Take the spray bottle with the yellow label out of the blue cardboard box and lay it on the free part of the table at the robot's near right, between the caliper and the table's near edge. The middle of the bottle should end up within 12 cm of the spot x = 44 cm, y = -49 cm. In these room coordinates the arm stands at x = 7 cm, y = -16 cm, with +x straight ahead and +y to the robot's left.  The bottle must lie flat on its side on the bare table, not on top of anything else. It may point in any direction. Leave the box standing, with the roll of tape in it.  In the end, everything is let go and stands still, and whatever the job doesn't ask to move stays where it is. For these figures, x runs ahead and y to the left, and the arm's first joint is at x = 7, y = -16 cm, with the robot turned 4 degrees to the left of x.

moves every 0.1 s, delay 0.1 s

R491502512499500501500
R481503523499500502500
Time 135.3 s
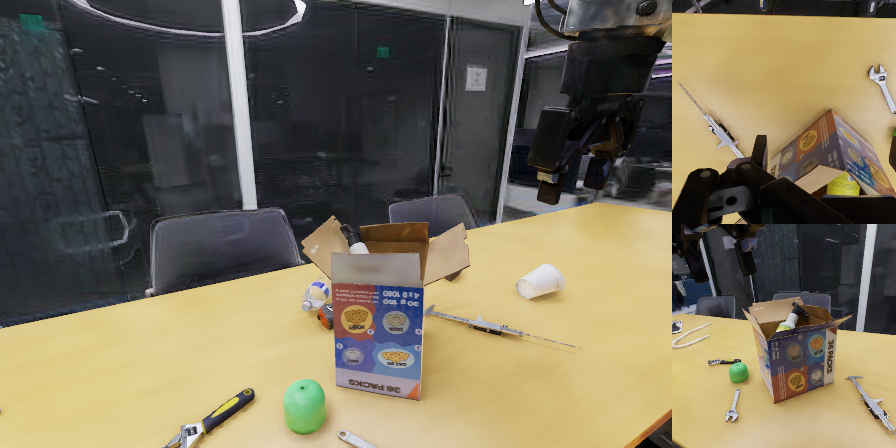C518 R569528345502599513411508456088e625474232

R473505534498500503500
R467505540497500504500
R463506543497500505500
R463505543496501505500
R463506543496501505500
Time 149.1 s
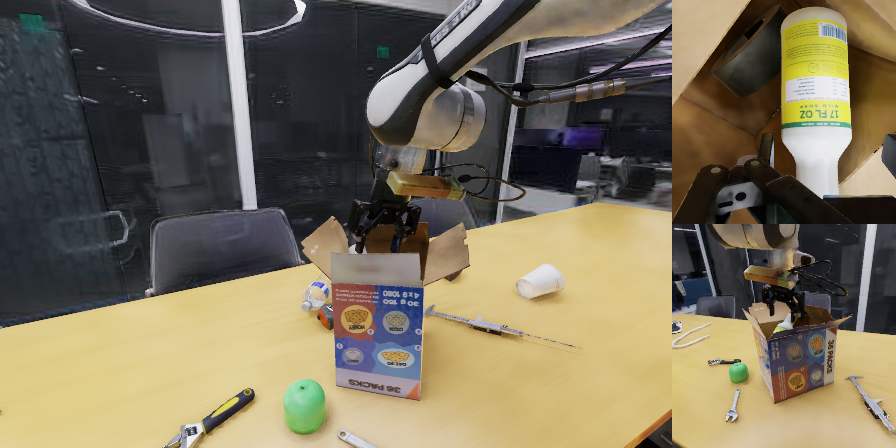C518 R517569402480598503409482462080e589462305

R495535498499498498500
R495532500
R496525502
R496521502
R497518501
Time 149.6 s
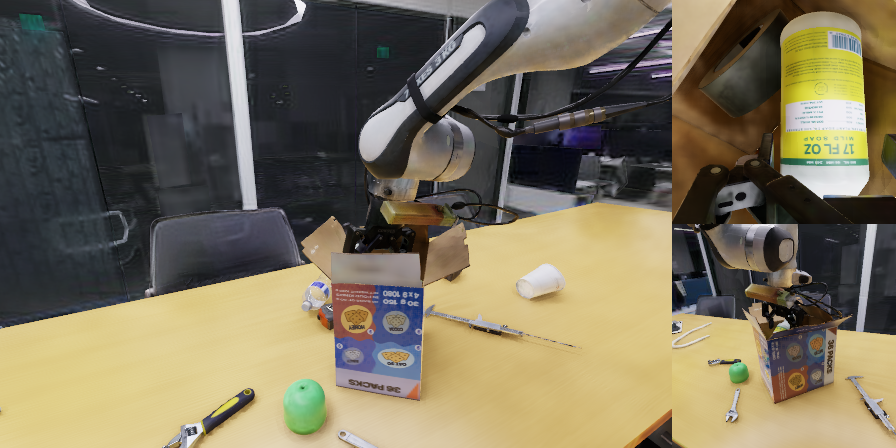C518 R515581401481598501409483462080e586465310

R498515501
R498513501
R498511501
R498510501
R498510501
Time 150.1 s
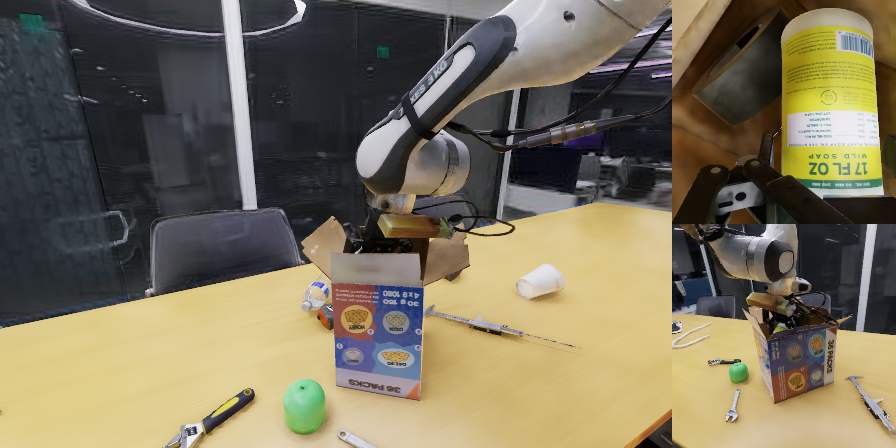C518 R514586401481598501409483462080e584466312

R498509500
R499507500
R500504500
hold
hold
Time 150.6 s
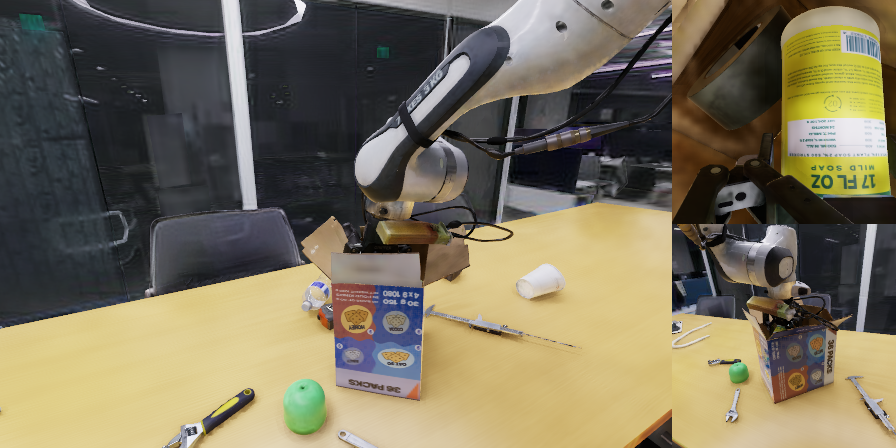C518 R514589401481598501409483462080e584467314

hold
R500500500500498499460
R500500500500499499460
R500500500500499500460
R500500501500500500460
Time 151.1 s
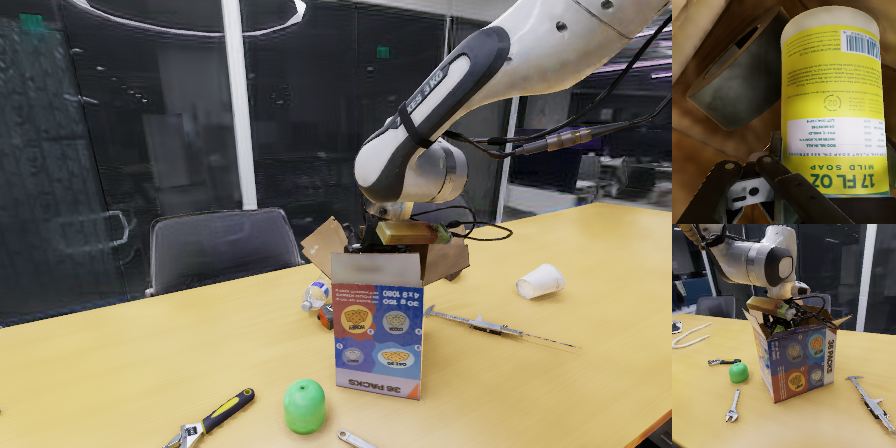C518 R514589401482598502410484461068e584467314

R500500500500500500460
R500500500500500500460
R500500500500500500460
hold
hold
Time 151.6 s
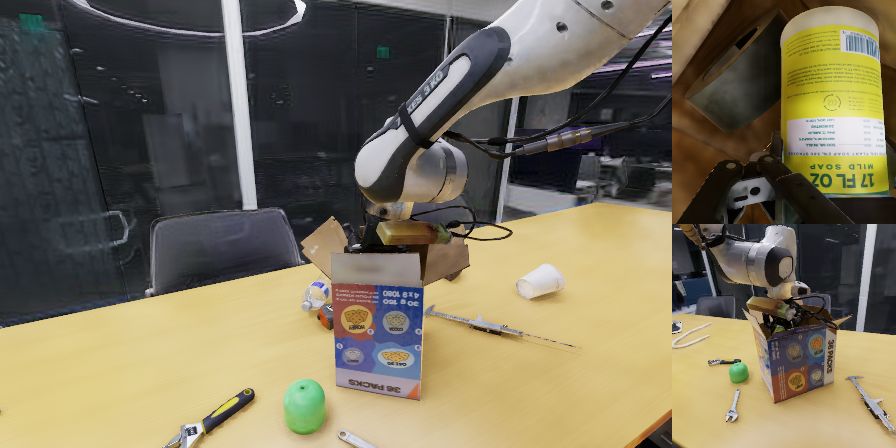C518 R514589401482598502410484460067e584467314

hold
hold
R502492500501496499490
R504484500503492499490
R506468500507485498490
R508452499509479497490
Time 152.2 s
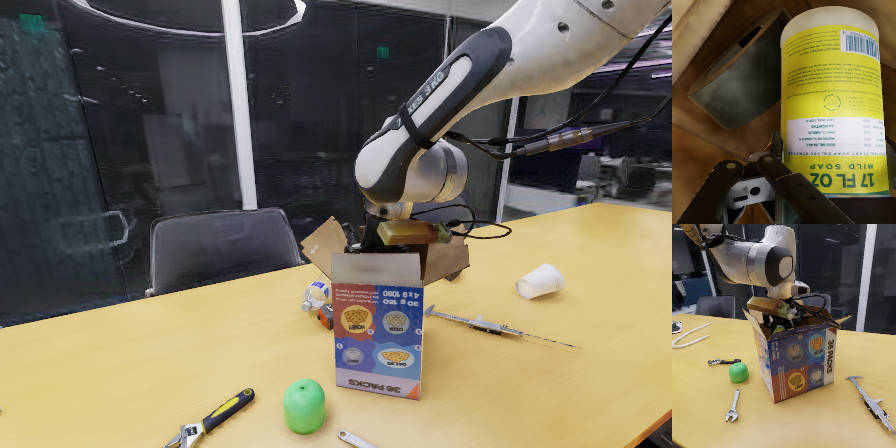C518 R514588402483598503411486457067e584467313

R509435497510476496490
R510424493510476495490
R507419491507480496490
R503417491504485496490
R497419491500492497490
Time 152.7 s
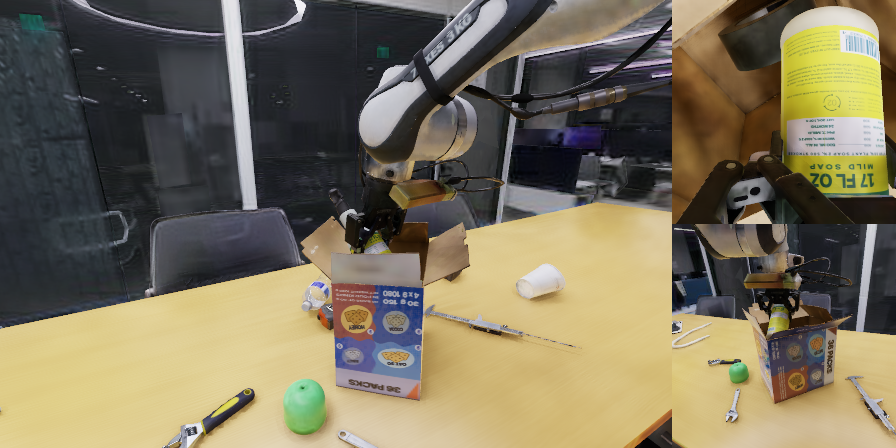C518 R514567402485598511424496435067e589462304

R492421493497497497490
R489435495495501498490
R488448497494504499490
R491468498495504499490
R493484498496503499490
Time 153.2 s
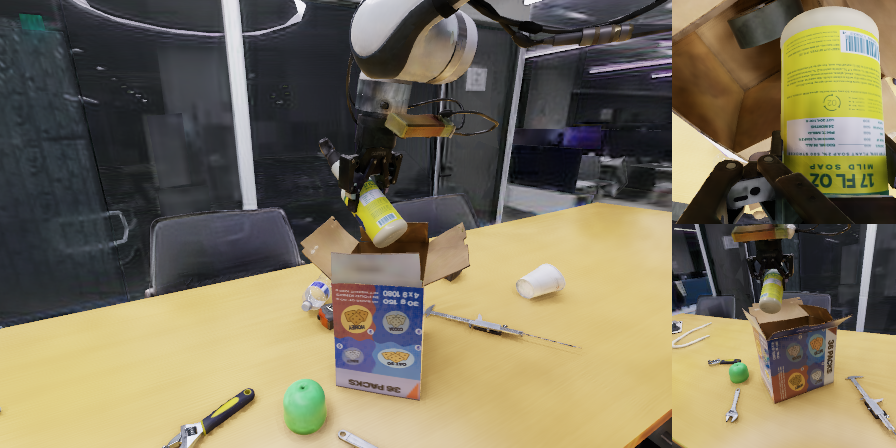C518 R511542401487599509425496434067e591460298

R494494499496502500490
R495499499497501500490
R496499499497501500490
R496497498
R497496498
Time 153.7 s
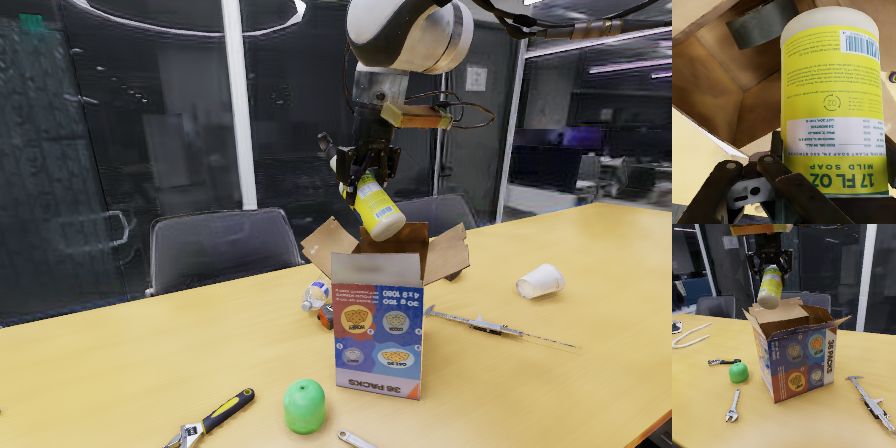C518 R511540401488599508424496435067e591460299

R497496498
R499498499
hold
hold
hold
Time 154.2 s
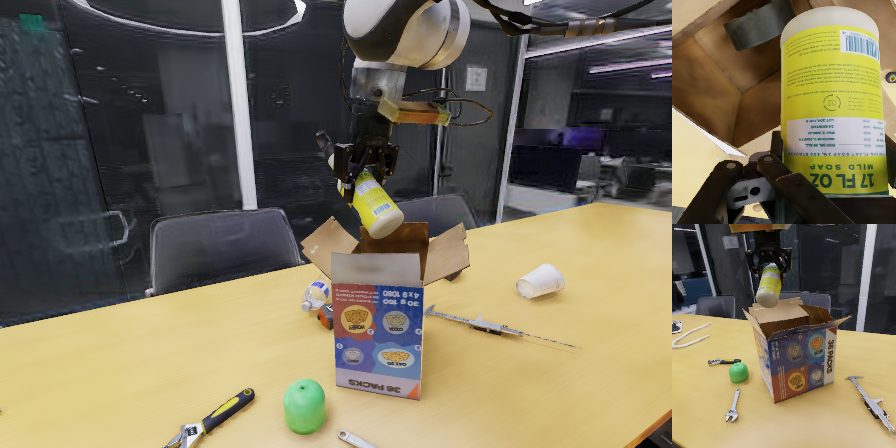C518 R510539401488599507424495435067e590460300

hold
hold
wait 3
R515497498498505499490
R530494496495510499490
R539491495494514499490
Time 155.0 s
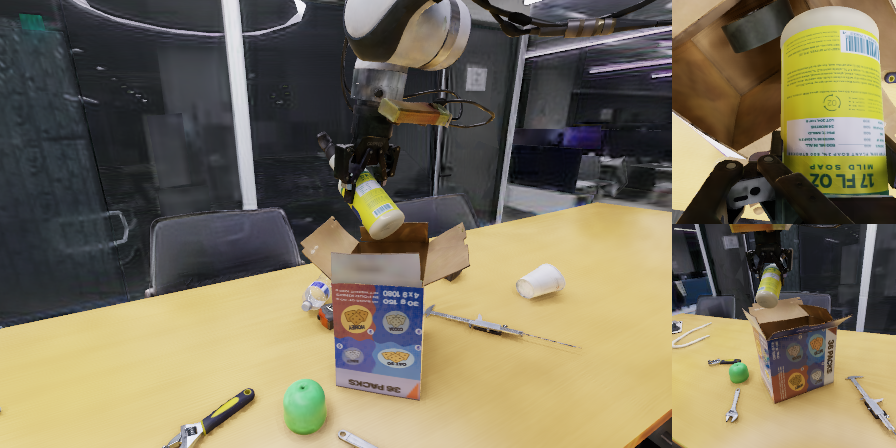C518 R511540400488599505423494437067e590460300

R547489494493517499490
R551490491493519499490
R549493489493519499490
R550497488493519499490
R551501486492519499490
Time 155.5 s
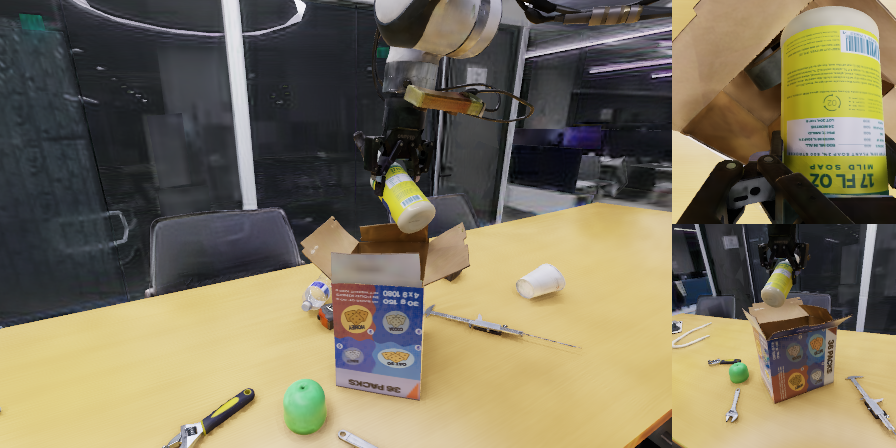C518 R527537400490599497412490454067e594459298

R549503486493519499490
R550505486493519498490
R550507486493520498490
R547507486493519499490
R548509486493519499490
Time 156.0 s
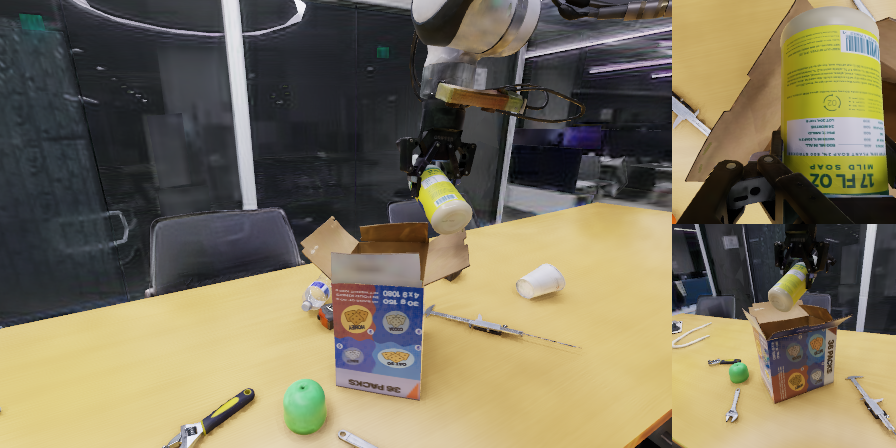C518 R544539398490599489404488476067e598458295

R548511486492519499490
R546511486493519498490
R546513487492519498490
R546514486492520498490
R543515487493519499490
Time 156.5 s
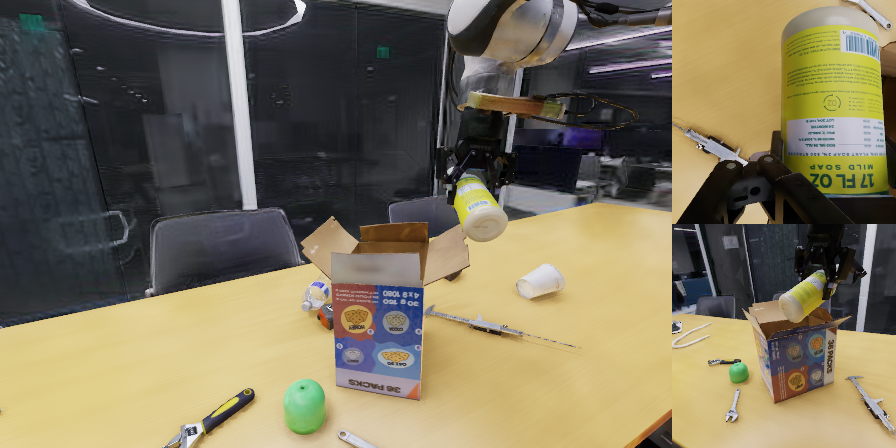C518 R561543396489598481401488499067e601458294

R543516487493520499490
R543518487493520498490
R541517487492519498490
R541519487492519498490
R541521488492520498490
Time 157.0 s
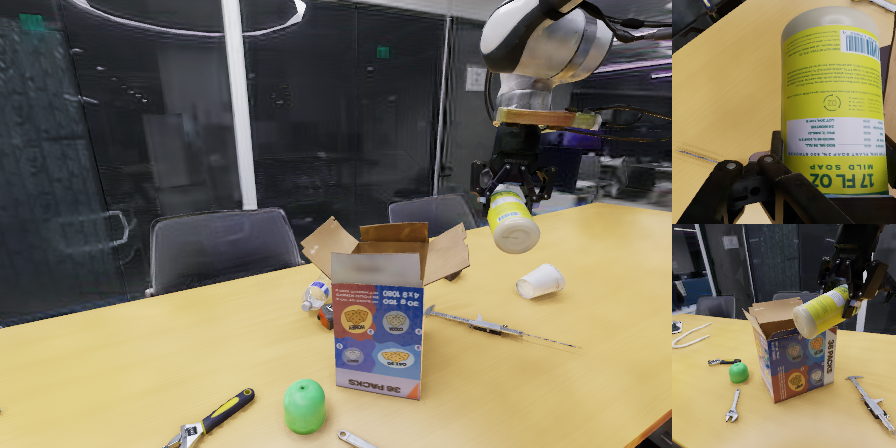C518 R578550394485596475403491522067e603458295

R539522490492519498490
R539525491492520498490
R539527492491520498490
R537527492491519498490
R537528493491519498490
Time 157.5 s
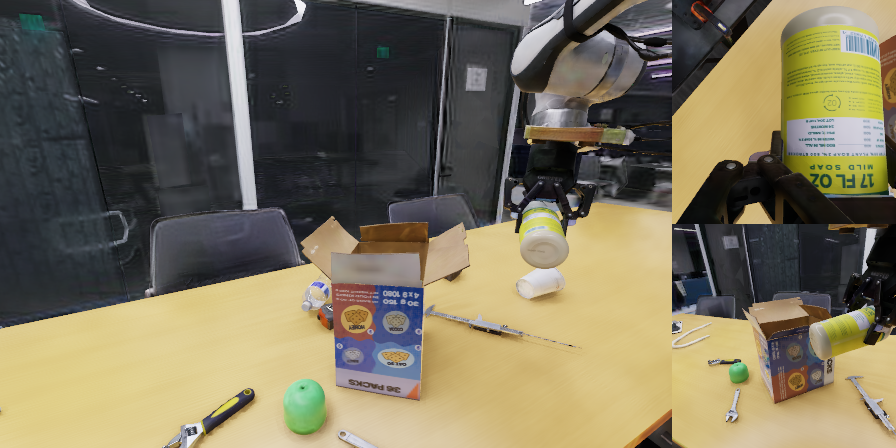C518 R593557392480593469410495544067e605459297

R537529493491520498490
R535528493491519498490
R535530493491520498490
R535532494491520498490
R533531494491519498490
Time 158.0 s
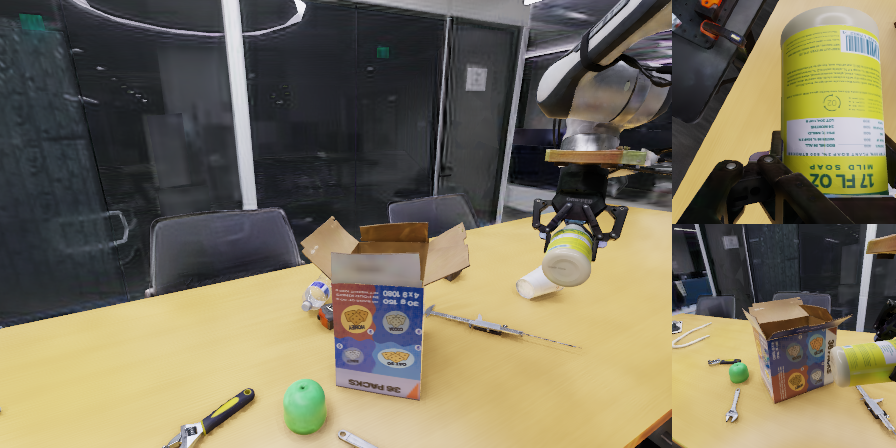C518 R607567390474590465422502563067e607460304

R533533495492517498490
R533535497493516498490
R532535499494515498490
R533537501497511498490
R533539502498507498490
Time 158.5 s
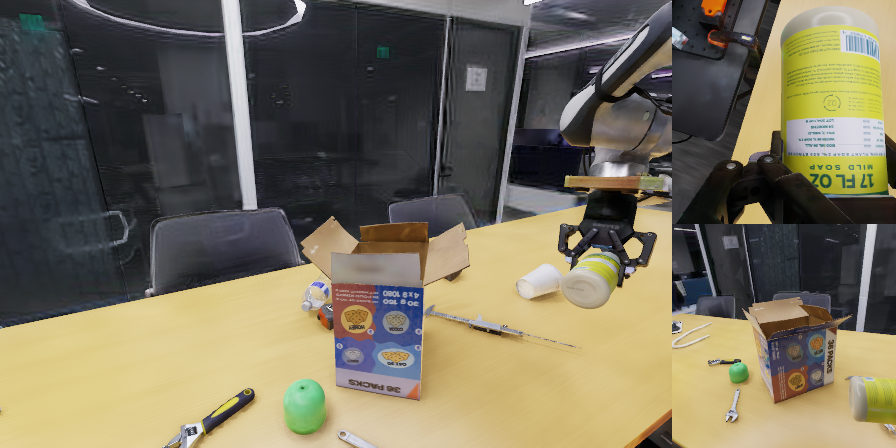C518 R619579387468586461435510575067e610464311

R533540502500504498490
R532541502
R532543502
R531544501
R529546501
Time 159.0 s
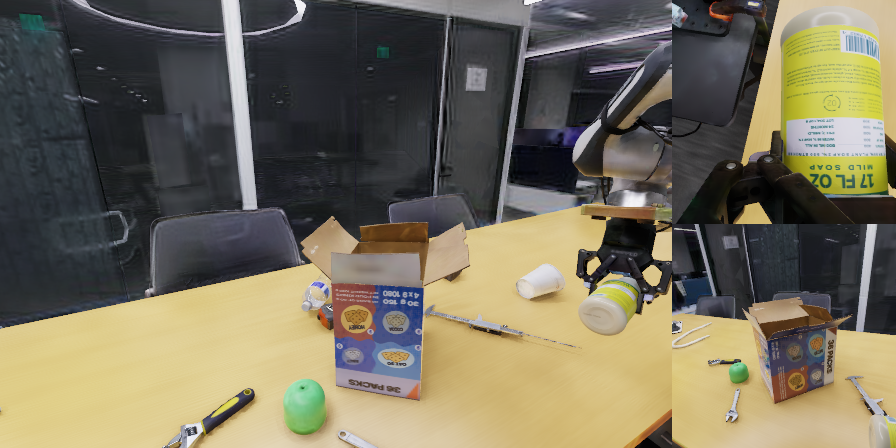C518 R630593386468586461439512578067e612468319

R527547501
R526548502
R522547502
R518543503
R514537503
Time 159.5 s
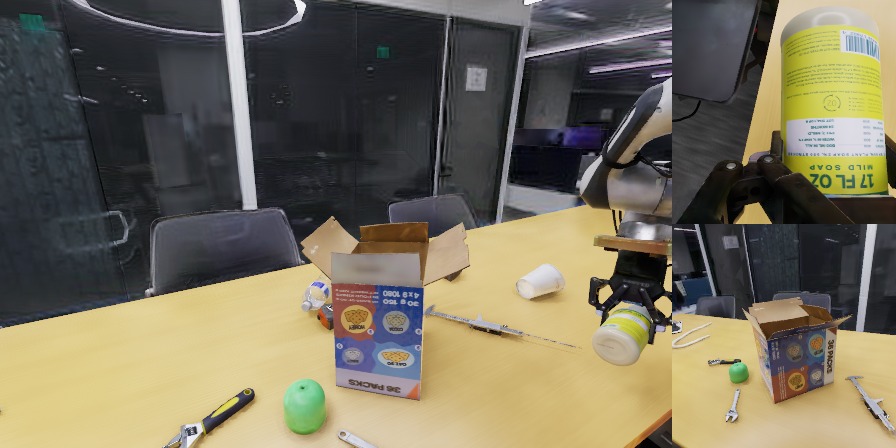C518 R638609385468586461439512579067e614475328

R510531503
R508525503
R507521503
R505514503
R504513503
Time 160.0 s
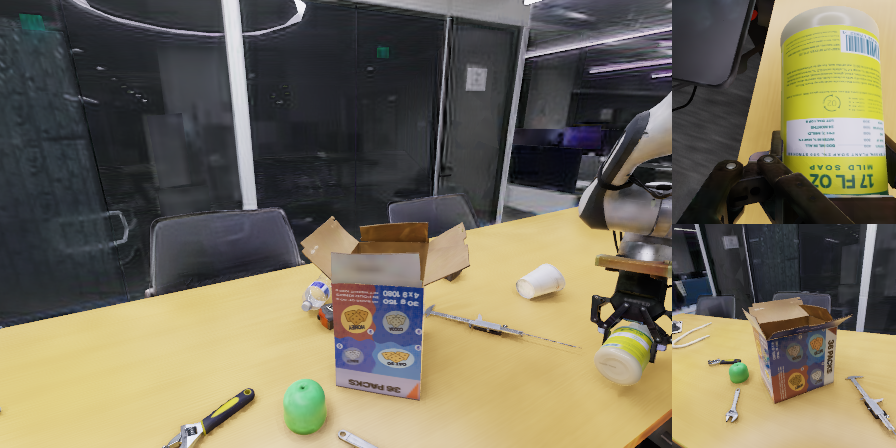C518 R641618385468586461439513578067e615480334

R503512503
R503513502
R502514502
R502515502
R502513502
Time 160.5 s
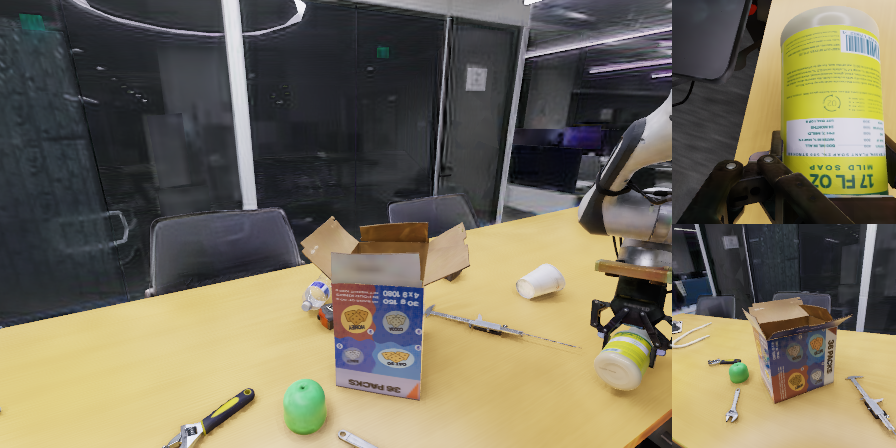C518 R641621385468586461439513578067e616482336

R502510502
R502507502
R501506502
R501505502
R501504501
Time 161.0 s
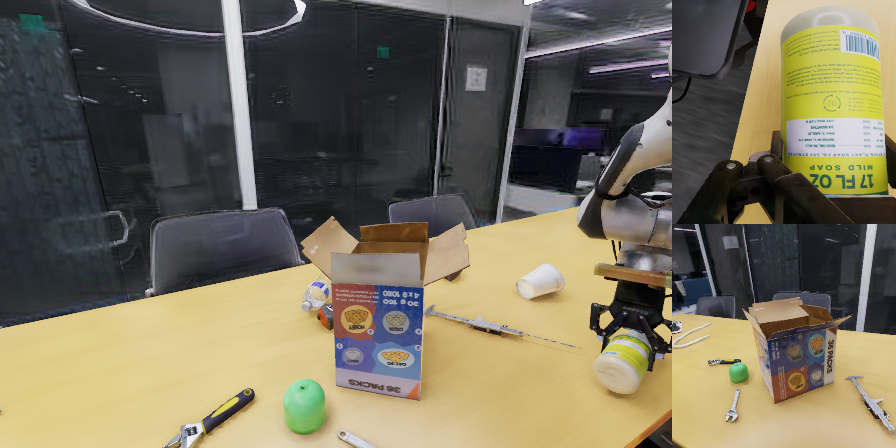C518 R642623386468587461439513578067e616483337

R501503499
hold
hold
hold
hold
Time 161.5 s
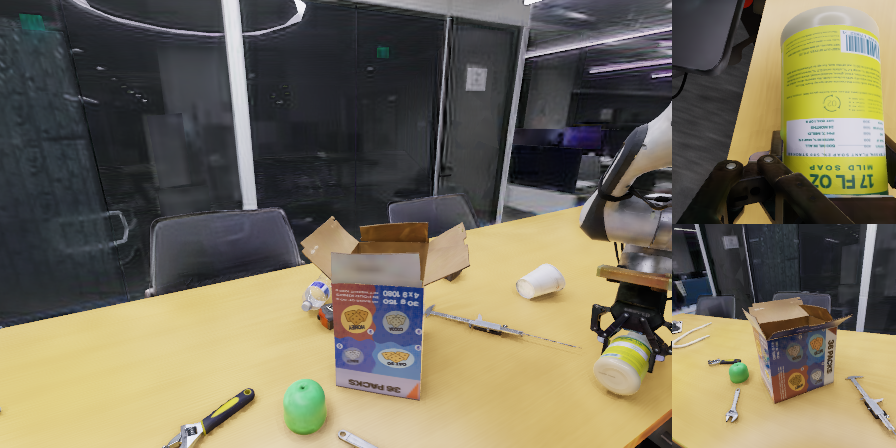C518 R642624386467587462439511578067e618483337

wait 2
R500500499499500500521
R500499499499500500521
R500499499499500500521
R500499499499500500514
R500499499499500500505
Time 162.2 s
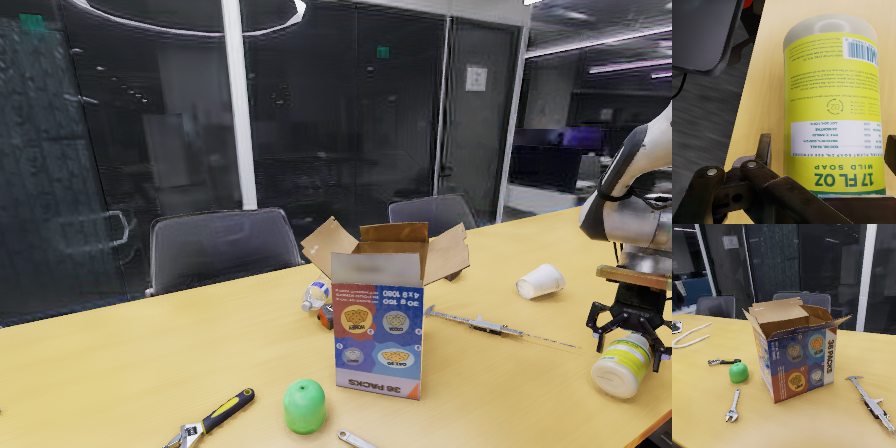C518 R642624386467587462439511578086e617483337

hold
hold
hold
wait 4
R503485503
R506471506
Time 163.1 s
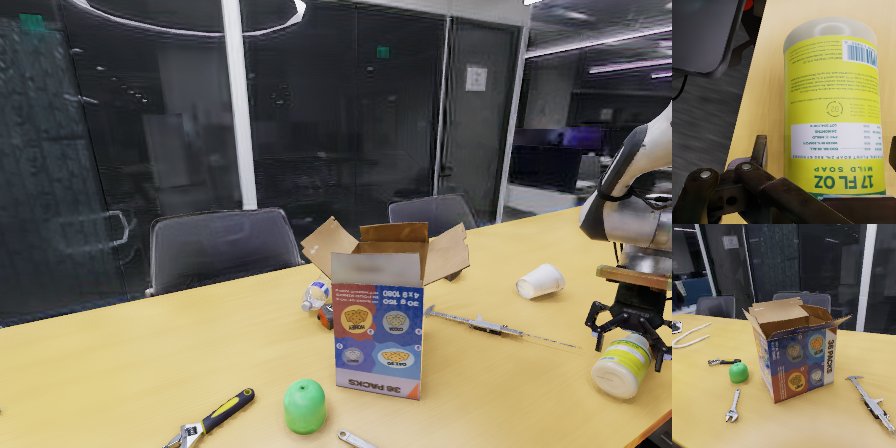C518 R642624386467586462439511578088e617483336

R509451510
R512434512
R513424513
R513420513
R509443508
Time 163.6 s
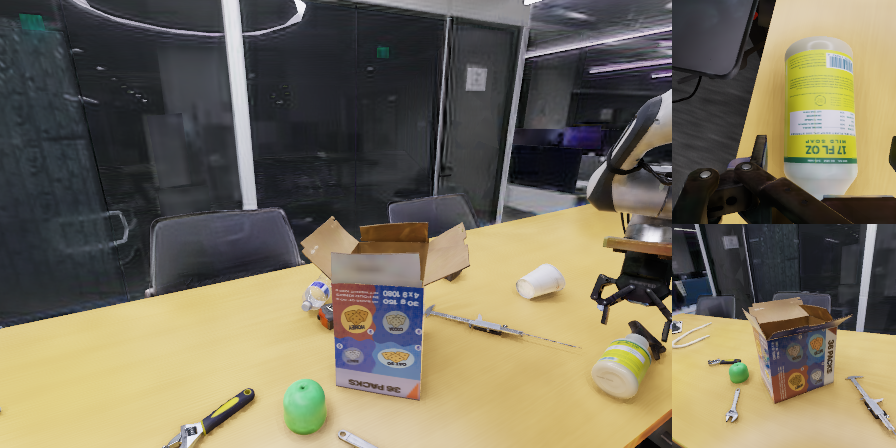C518 R645607390466586461438510578088e618479333

R505467503
R502488499
R501499497499500497500
R501501498
hold
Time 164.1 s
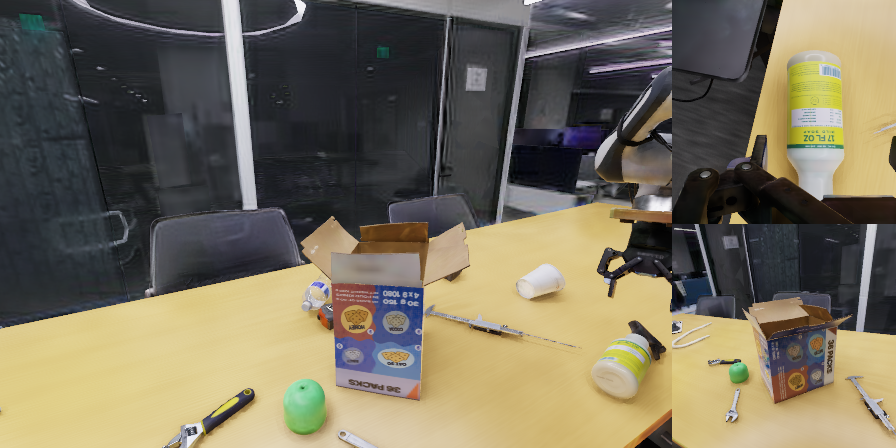C518 R647595392467586462438511578088e617475328

hold
hold
hold
hold
hold
hold
